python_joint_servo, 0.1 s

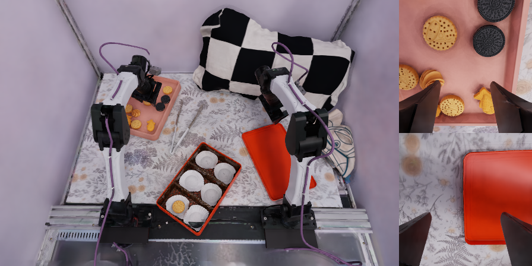R joints 11 120 106 -73 30 82, 413 -281 122, 14 -48 -87, -95 -30 1, 89. L joints -4 130 115 -54 6 15, 498 266 95, 37 -11 -92, -35 -94 -3, 61. Camera -180 6 971, 50 2 -86, 1 -100 -2
right.servo_j([0.184, 2.090, 1.844, -1.276, 0.518, 1.433])
right.gripper.move(0.089)
left.servo_j([-0.069, 2.270, 2.016, -0.943, 0.102, 0.266])
left.gripper.move(0.061)

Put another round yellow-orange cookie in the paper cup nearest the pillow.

left.servo_j([-0.029, 2.394, 2.221, -1.019, 0.162, 0.312])
